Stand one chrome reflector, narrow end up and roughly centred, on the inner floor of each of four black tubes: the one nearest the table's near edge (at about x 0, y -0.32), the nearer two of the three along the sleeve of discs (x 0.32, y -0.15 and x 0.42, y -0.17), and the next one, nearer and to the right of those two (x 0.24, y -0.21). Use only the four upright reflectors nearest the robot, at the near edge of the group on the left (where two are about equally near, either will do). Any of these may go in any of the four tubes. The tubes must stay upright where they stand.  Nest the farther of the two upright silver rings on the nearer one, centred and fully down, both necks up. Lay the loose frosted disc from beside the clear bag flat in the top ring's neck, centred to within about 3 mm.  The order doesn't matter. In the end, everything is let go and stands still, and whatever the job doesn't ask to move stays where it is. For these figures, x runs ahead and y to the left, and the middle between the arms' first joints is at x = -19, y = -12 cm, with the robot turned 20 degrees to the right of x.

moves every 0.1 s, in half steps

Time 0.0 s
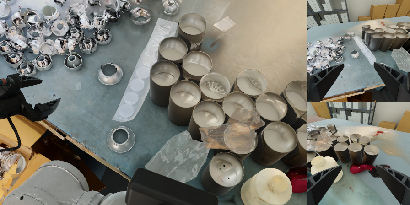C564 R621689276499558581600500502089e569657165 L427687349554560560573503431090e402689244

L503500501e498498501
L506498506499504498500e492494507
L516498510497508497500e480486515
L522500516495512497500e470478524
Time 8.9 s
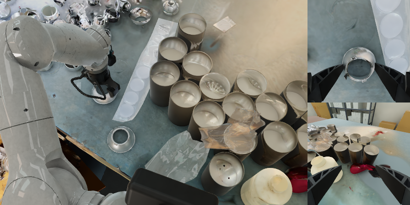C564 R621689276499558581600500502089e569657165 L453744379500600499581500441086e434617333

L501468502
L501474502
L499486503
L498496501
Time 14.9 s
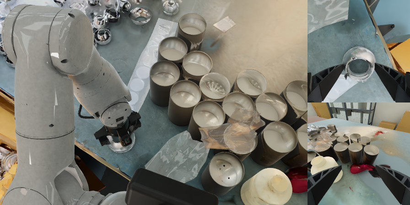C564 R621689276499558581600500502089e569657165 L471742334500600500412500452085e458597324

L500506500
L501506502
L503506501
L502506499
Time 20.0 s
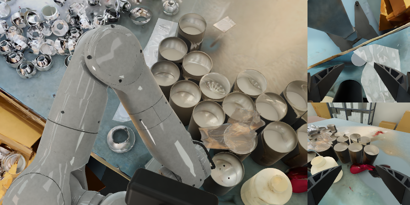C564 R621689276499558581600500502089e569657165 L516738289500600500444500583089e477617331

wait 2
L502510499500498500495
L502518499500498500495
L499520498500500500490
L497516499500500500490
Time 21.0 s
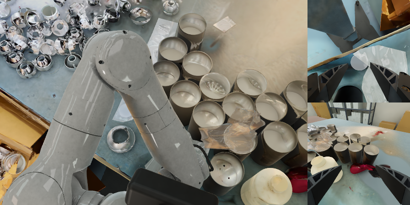C564 R621689276499558581600500502089e569657165 L516744288500600499444500583069e481619330

L501510504
L503508501
L500508500
L500508500
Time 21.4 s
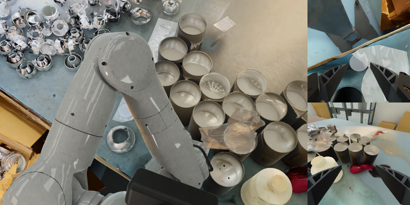C564 R621689276499558581600500502089e569657165 L516745289500600500444500583069e482620329

L500508500e515492489
L499508498e517490488
L501504504
L501504504
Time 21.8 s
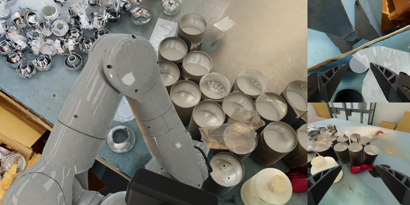C564 R621689276499558581600500502089e569657165 L516746288500600500444500583069e484619328

L501504502
L501506502
L502506499
L502506499e511494490
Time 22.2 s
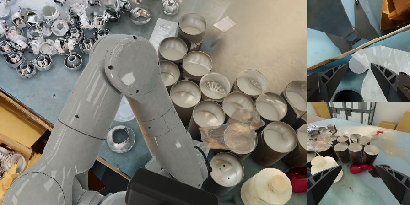C564 R621689276499558581600500502089e569657165 L516747288500600500444500583069e485619328

L500506500e513492489
L499504504
L501504504
L503504501
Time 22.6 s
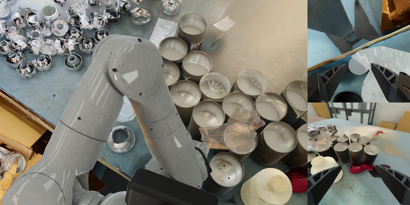C564 R621689276499558581600500502089e569657165 L516748289500600500444500583069e486619327

hold
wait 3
L500502500500500500495
L500502500500500500495
L500502500500498500490
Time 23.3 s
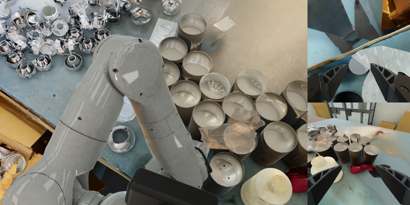C564 R621689276499558581600500502089e569657165 L516748289500600500444500583063e486619327

L500502500500498500490
L498500501500500500490
L498500501500500500490
L498500501500500500490
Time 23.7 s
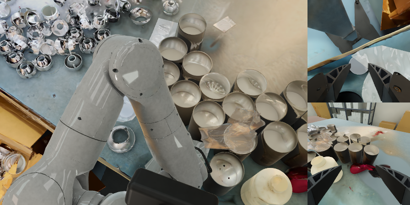C564 R621689276499558581600500502089e569657165 L516748289500600500444500583053e486619327

L498500501500500500490
L498500501500500500495
L498500501500500500495
L500488500500500500495
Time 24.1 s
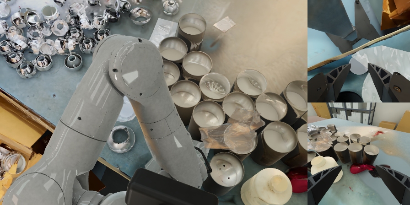C564 R621689276499558581600500502089e569657165 L516748288500600500444500583053e486618327

L500476500500500500505
L503468503
L503468503
L503468503
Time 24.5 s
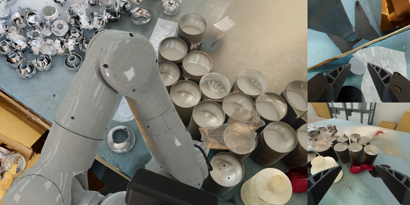C564 R621689276499558581600500502089e569657165 L516743288500600499444500583053e483614326

L503474503
L503474503
L503472501
L504468501
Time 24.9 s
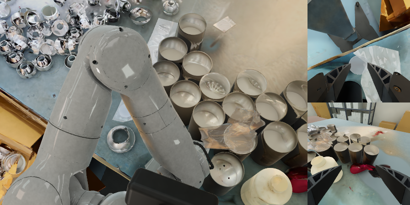C564 R621689276499558581600500502089e569657165 L516737288500600499444500583053e480611326

L505468503
L505468503
L503476503
L503486503
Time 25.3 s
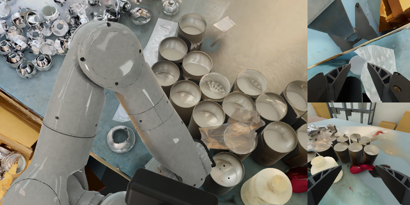C564 R621689276499558581600500502089e569657165 L516733288500600500444500583053e477607325

L503494501
hold
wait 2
L501498504500496500500e496498501
L500496513499482498500e484496503
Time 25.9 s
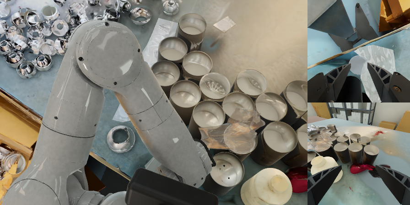C564 R621689276499558581600500502089e569657165 L516732289500600499441500581053e476607326

L499496530496462495500e469492508
L498494545494444494500e451488511
L497490562496430493500e439488511
L495486577494418489500e426488511
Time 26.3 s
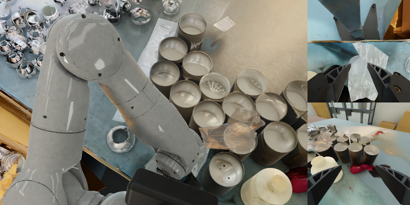C564 R621689276499558581600500502089e569657165 L515731298505600496413507548053e466605327

L490486592496408487500e413488509
L479486605498400488500e408492507
L461486609497394490500e402498502
L445488610498394492500e398502495
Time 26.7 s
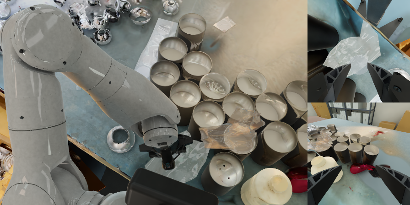C564 R621689276499558581600500502089e569657165 L509728318514599501404514477053e448604328

L426492604498394494500e398506491
L411498589497398499500e401512486
L402504567494404502500e406516482
L398508543493414504500e414520479
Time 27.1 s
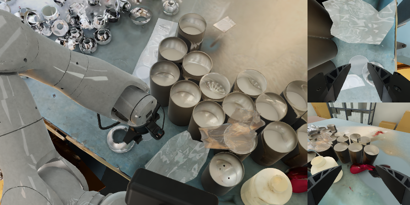C564 R621689276499558581600500502089e569657165 L490729334509599507443511418053e429606326

L402510523490424507500e424522478
L415512502488436508500e437522480
L431512495490448507500e448520483
L451508491491464505500e462516485
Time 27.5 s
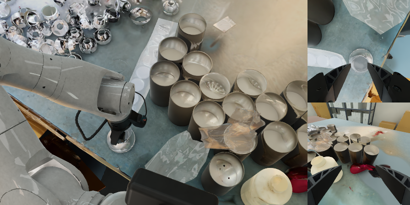C564 R621689276499558581600500502089e569657165 L473731334501600501482502402053e417610322

L472504492494480502500e478510490
L489502499498492501500e491504497
hold
hold
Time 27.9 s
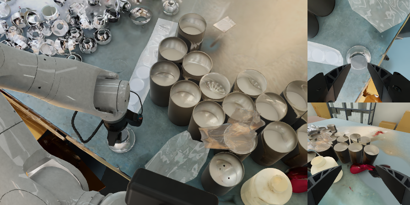C564 R621689276499558581600500502089e569657165 L471732334500600500488500401053e414611321

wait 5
L500504500
L500508500
L500510500
L501510502e528482508
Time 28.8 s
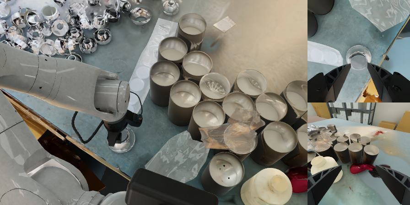C564 R621689276499558581600500502089e569657165 L471733334501600499489499401053e415611322

L501510502e532478509
L495506504
L499506503
L500506500
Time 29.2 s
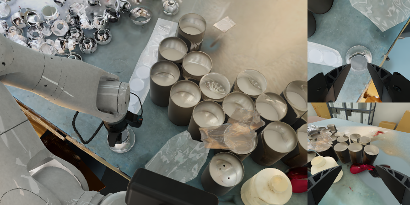C564 R621689276499558581600500502089e569657165 L471735334500600500489500401053e419609323

L500506500e518492505
L503506501e521488506
L499504503
L501504502
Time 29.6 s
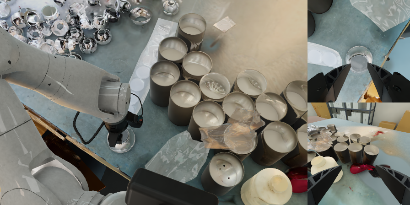C564 R621689276499558581600500502089e569657165 L471736334500600500489500401053e421608324

L500506500
L500506500
L500506500
L500506500
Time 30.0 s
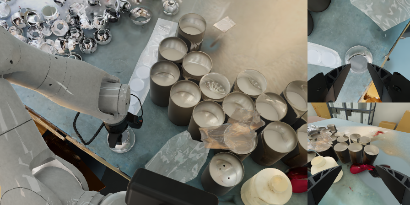C564 R621689276499558581600500502089e569657165 L471737334500600500489500401053e422609324

L501506502e514496504
L503506501e514494504
hold
hold
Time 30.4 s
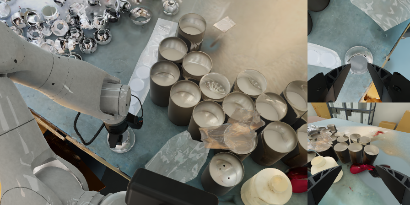C564 R621689276499558581600500502089e569657165 L471738334500600500489500401053e423608325

hold
hold
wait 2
L500500500500500500514
L500500500500500500513
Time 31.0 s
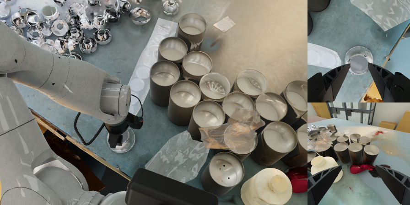C564 R621689276499558581600500502089e569657165 L471738334500600500488500401061e423608325

L498500501500500500508
hold
hold
hold
L500488500
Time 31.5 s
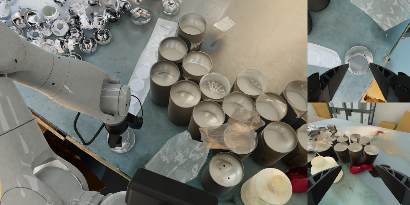C564 R621689276499558581600500502089e569657165 L471737334500600500488500401065e423608325

L500476500
L500470500
L501468502
L500468500
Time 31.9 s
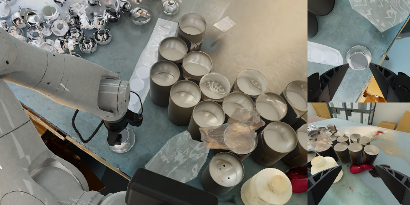C564 R621689276499558581600500502089e569657165 L471732334500600500488500401065e422605322

L500480500
L500494500
hold
hold
L497500503500496500500e501502502
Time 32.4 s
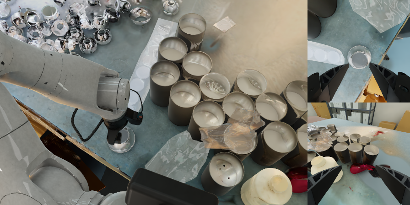C564 R621689276499558581600500502089e569657165 L471730334500600500489500401065e421604321

L496502520501490502500e499506504
L493506551503482501500e499512509
L489510571502472499500e497518511
L479510586499464498500e496524514
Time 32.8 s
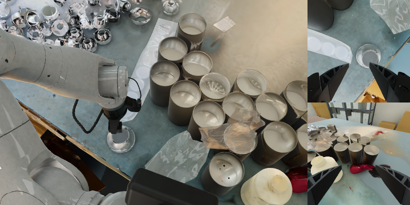C564 R621689276499558581600500502089e569657165 L469731345500600501505501400065e421606322

L472510602499458498500e494528514
L461512613501452497500e493532517
L450512619501448497500e493536517
L438510621503444495500e492538515
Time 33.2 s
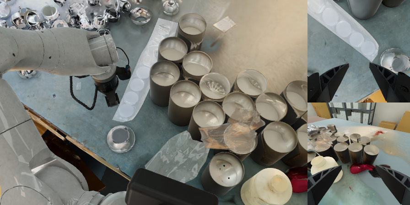C564 R621689276499558581600500502089e569657165 L461732369502600502539501408065e420612325

L427508620504444494500e492538513
L417504615504444494500e492538513
L411500608504446492500e491538511
L406498600506448492500e490538509
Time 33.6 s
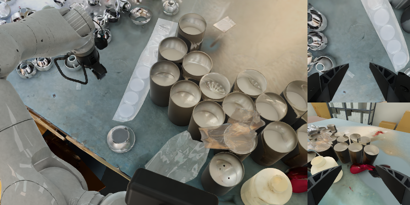C564 R621689276499558581600500502089e569657165 L444732393506600507572501430065e418620328

L404494587508452493500e490536507
L408492574506458494500e491530505
L416490560506464494500e493528504
L427490547507470496500e492522502
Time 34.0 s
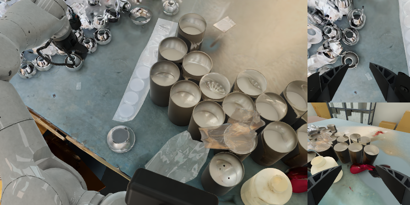C564 R621689276499558581600500502089e569657165 L427729408508599515589500453065e416625329

L445492530506478498500e494516502
L468496517504488499500e496510501
L487500506e500506500
hold
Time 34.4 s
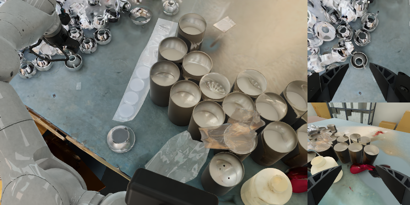C564 R621689276499558581600500502089e569657165 L421728411507598518592501461065e415627329

hold
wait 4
L500510500500500500495
L500520500500500500495
L499524498498500501490
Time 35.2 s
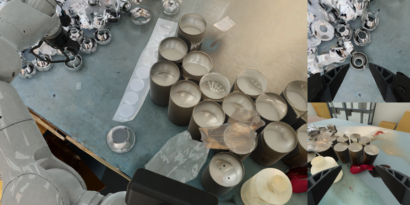C564 R621689276499558581600500502089e569657165 L421731411508598518592500461060e416628329

L497522499498500501490
L500518500500500500490
L500516500500500500490e515500508
L500514500500500500493e518498509
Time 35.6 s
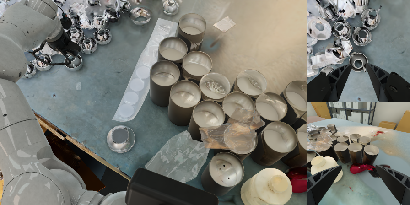C564 R621689276499558581600500502089e569657165 L422734411509598518592499461045e418630330

L495512497
L497512499
L497512499
L500510500
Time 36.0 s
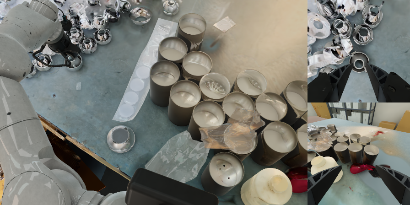C564 R621689276499558581600500502089e569657165 L421736411508598518592500461044e419630331

L500510500
L502508499
L502508499e513498506
L500506500e514498506
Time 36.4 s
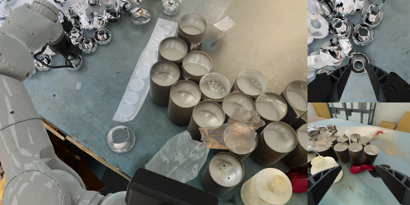C564 R621689276499558581600500502089e569657165 L421738411508598518592499461044e420631332

L497506499
L497506499
L500506500
L500506500
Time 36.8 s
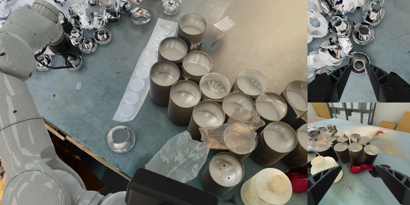C564 R621689276499558581600500502089e569657165 L421739411508598518592500461044e421631333

L500506500
L500504500
L500504500
L500504500
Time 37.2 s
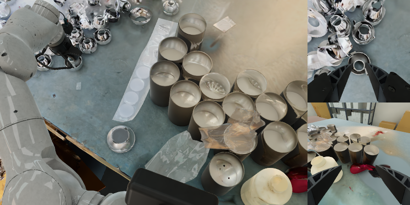C564 R621689276499558581600500502089e569657165 L421740411508598518592500461044e421632333

L500506500
L501506502e513500506
L500506500e513500506
L497502499
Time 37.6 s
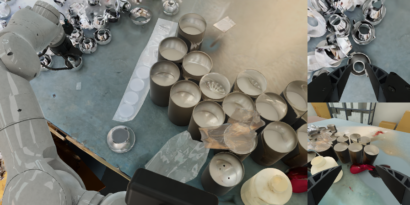C564 R621689276499558581600500502089e569657165 L421741411508598518592500461044e423632333

hold
hold
hold
L500500500500500500495
L500500500500500500495
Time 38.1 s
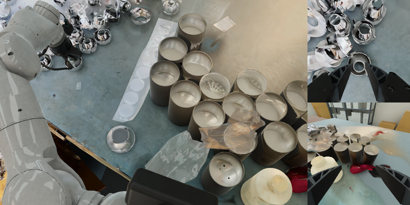C564 R621689276499558581600500502089e569657165 L421741411508598518592500461041e423632333

L500500500500500500490
L500500500500500500490
L500500500500500500490
L500500500500500500495
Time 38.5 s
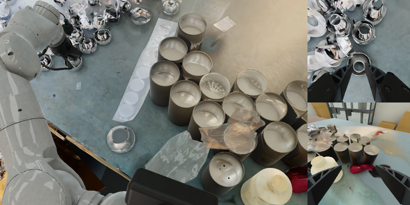C564 R621689276499558581600500502089e569657165 L421741411508598518592500461037e423632333

L500500500500500500495
L501488497500500500495
L501476496500500500505
L499468498
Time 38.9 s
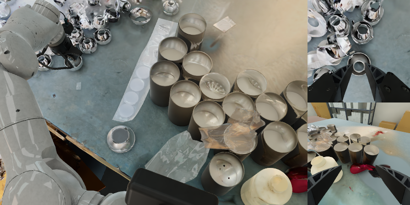C564 R621689276499558581600500502089e569657165 L421738410508598517592500461037e422630333

L499468498
L499468498
L497466499
L497470499
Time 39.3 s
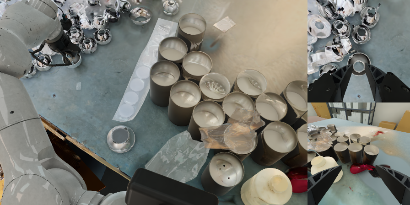C564 R621689276499558581600500502089e569657165 L422733409508598517592500461037e420625331

L498482501
L498494501
hold
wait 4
L533488504499506498500e509492503
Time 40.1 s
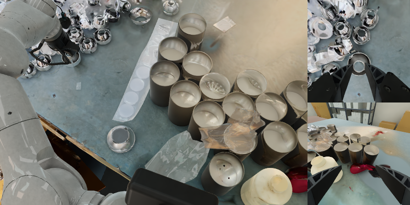C564 R621689276499558581600500502089e569657165 L422731409508598517592500460037e421623330

L620452508502524493500e533466504
L729404500504548486500e559432502
L796364472506568486500e581406491
L689406475504546492500e554438491
